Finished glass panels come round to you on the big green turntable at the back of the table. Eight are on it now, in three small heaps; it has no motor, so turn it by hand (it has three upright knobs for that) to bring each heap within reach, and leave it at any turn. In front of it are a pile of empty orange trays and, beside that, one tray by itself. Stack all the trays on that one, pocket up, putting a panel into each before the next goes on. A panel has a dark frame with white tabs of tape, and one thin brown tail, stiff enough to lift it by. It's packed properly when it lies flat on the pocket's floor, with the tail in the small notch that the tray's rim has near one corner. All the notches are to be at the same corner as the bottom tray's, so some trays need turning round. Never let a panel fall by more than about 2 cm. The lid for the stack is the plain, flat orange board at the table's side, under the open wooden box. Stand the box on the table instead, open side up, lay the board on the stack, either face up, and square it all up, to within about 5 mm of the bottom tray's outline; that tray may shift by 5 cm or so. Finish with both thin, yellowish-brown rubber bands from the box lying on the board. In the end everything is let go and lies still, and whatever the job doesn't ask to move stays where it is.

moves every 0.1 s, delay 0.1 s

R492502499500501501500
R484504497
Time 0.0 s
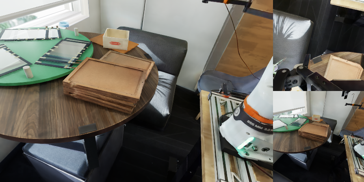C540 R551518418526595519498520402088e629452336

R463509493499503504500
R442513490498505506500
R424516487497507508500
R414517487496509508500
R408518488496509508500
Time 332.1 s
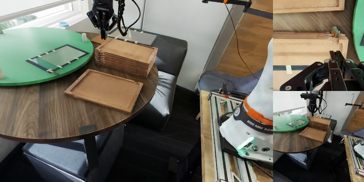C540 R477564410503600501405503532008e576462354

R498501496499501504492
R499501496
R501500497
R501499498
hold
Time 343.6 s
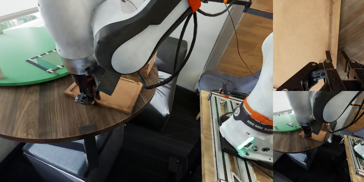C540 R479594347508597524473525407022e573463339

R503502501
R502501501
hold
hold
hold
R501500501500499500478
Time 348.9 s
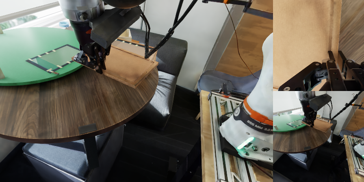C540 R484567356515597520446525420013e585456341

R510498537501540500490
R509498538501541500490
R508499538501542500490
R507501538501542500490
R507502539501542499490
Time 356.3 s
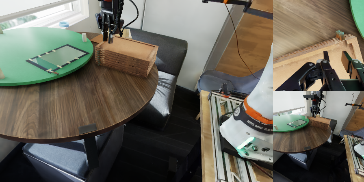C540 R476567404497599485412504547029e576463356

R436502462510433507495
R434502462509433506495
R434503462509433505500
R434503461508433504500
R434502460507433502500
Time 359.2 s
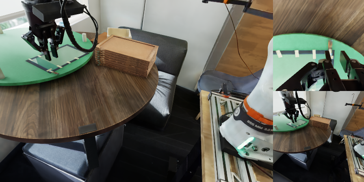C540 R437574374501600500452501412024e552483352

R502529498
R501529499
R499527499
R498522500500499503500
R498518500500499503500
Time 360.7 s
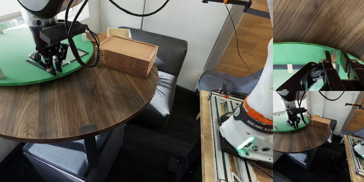C540 R437588373502600500453501412024e549486353

R499503501
R500503500
hold
R502499500
R502498500
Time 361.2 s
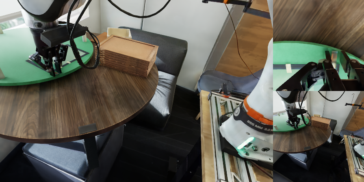C540 R436589373500600500453500412024e549486353

R502498500
R502498500
R502498500
R501498500500501500476
R501498500500501500476
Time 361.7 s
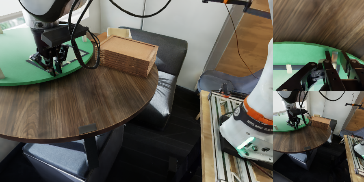C540 R437589374500600500453500412016e550486353

R500499499500500500478
R500499499500500500488
R499500499500500500492
R499500499500500500492
R499500499500500500492
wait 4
R499493499
R499485500
R499467500
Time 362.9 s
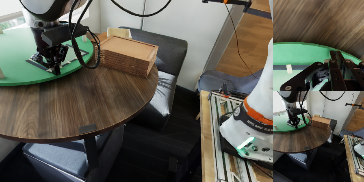C540 R437588373500600500453500412008e551484353

R500451500
R504438502499503499492
R507431503499505498492
R519443513499517498492
R529458523499528498492
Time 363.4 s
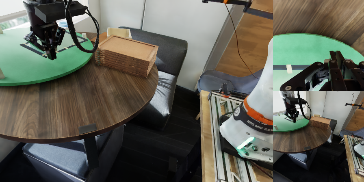C540 R437567375498600501449500414008e555479352

R539476531498538498492
R547489534497543498492
R552495534497545498492
R553495533497546499492
R551494531498547500492
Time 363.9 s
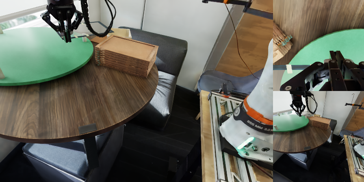C540 R453560391501600502411502455008e565470353

R549492530498547501492
R547492530498547502492
R546492530498547502492
R544496529498544502492
R541499527498542502492
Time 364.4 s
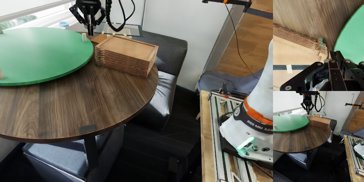C540 R471558405502600501401502510008e574463353

R528508516498531502492
R516515507499520502492
R505513499499511502492
R499509496499506502492
R497503496499504502492
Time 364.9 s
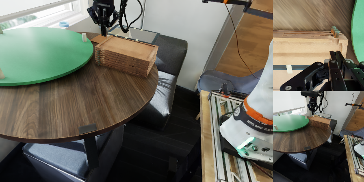C540 R477562409502600501405501530008e578461354

R496499497499503502492
R495498497499502502492
R496497496499502502492
R496498497
R498499498
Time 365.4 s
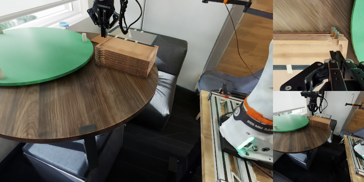C540 R476561409500600501405500532008e578461354

hold
hold
hold
hold
hold
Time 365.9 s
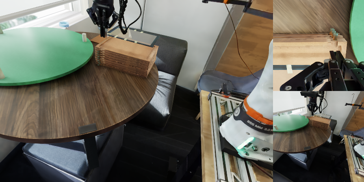C540 R476561408500600500405500532008e578461354

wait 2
R496507497
R493513495
R491519493
R490522494499500499492
R490523495
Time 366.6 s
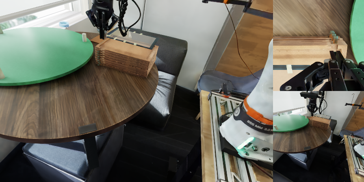C540 R475564406500600500405500532008e577461353

R490521498
R490518499
R491514499
R492513500
R492512500
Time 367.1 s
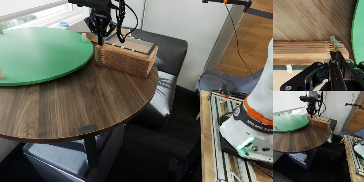C540 R474570405500600500405500532008e575463354

R493513500
R494513500
R494510500
R495508500
R495506500
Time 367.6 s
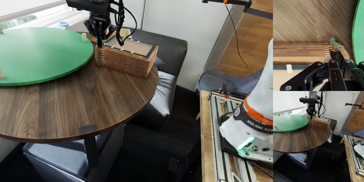C540 R473572405500600500405500532008e574464354

R495505500
R495505500
R495505501
R496503502
R496501503
R497500503
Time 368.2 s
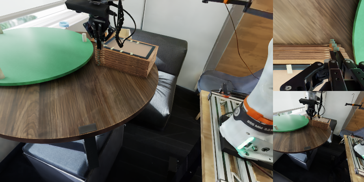C540 R473573404501600499405501532008e573464354

R497499503
R499499502
hold
hold
hold
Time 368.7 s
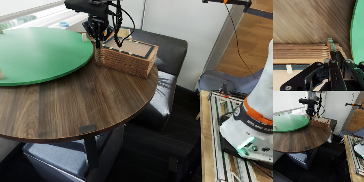C540 R472573405501600499405501532008e572465354

hold
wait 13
R500499500500500499514
R500499500500500499514
R500499500500500500514
R499500500501500500506
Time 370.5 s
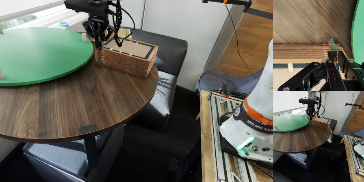C540 R472573405501600499405501532022e572465354

hold
hold
hold
hold
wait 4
R501501502
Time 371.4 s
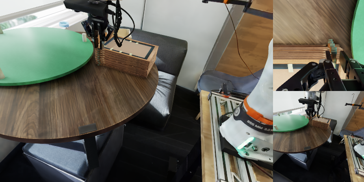C540 R472573404501600499405501532022e572465354

R501501502
R501501502
R500501502
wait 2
R500494501
R500487501
R504473512500498500500
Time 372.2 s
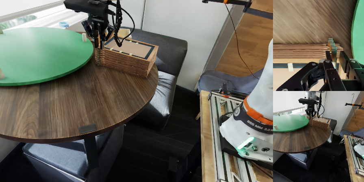C540 R472573405501600500405501532022e573464354

R509460523500495500500
R519463543499491500500
R527471558498487500500
R533482570498484499506
R534490573497483499506
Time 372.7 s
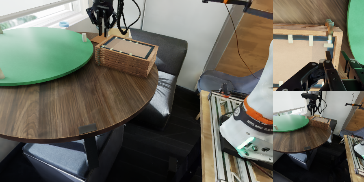C540 R479562425500600503402499522025e575464358

R531494572497482499507
R526496570496482499500
R522498569496482499505
R520498570495482500500
R517498567495483500505
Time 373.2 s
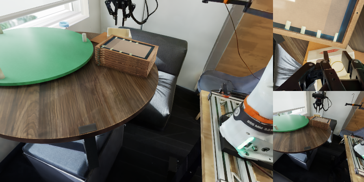C540 R492560453501600504400501502033e575467367

R516498564495484500500
R509499549496487501500
R503500535496489501500
R496500517496492501500
R493500505496494501500
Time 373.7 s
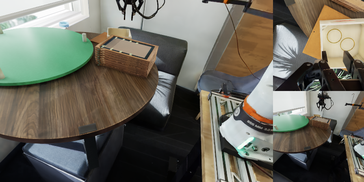C540 R498560470501600504400502491035e573472375

R492499499495496501500
R493499497495497502500
R494499496495497502500
R494500497496498502500
R496500498497498501500
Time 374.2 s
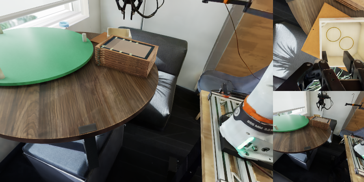C540 R497559470501600502401501488035e572474377

R498501500
R499501500
hold
hold
hold
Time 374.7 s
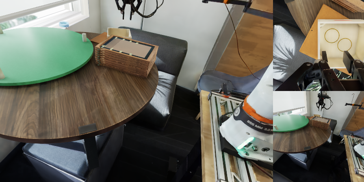C540 R496560470500600500401500487035e571475378

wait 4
R503505501
R506511502
R511523505
R515535508
R516542511
R515542511
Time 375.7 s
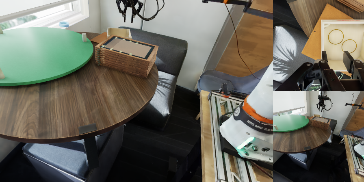C540 R500566472502600499401502488035e571476379

R510533508
R506526505
R502521503
R500515501
R500514501
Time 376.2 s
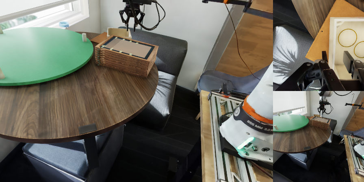C540 R503576474502600499401502488035e570478381

R500514501
R499512501
R499512501
R499512501
R499512501
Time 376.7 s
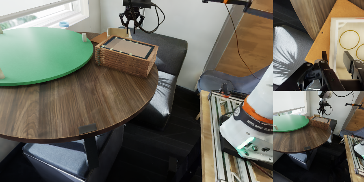C540 R503580473502600499401502488035e570479381

R500513501
R500514501
R500512502
R500509502
R499506502
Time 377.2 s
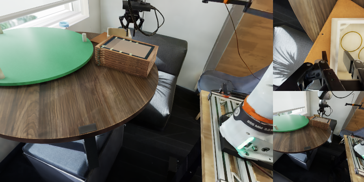C540 R503583474502600499401502488035e569480382

R499504501
R499503501
R500503500
hold
hold
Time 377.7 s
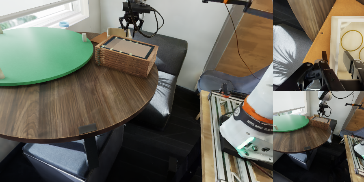C540 R503585474501600500401501488035e569480382

R501498498
R501497498
R501496498
R501497498
R500498498
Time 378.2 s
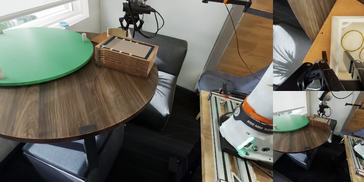C540 R503584474500600500401500488035e569480381

hold
hold
hold
hold
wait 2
R500500501500500500465
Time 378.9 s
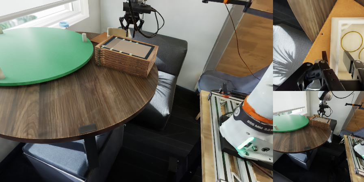C540 R503584474500600500401500487035e570479381

R500500501499500500465
R500500501500500500467
R500500501500500500477
R500500501500500500486
R500500501500500500494
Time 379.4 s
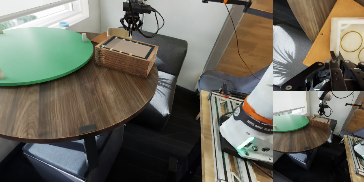C540 R503584474500600500401500487006e570479381

R500500501500500500494
R500500501500500500494
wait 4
R500493501
R500487501
R500475501
R501465501
R502453500
R503445500
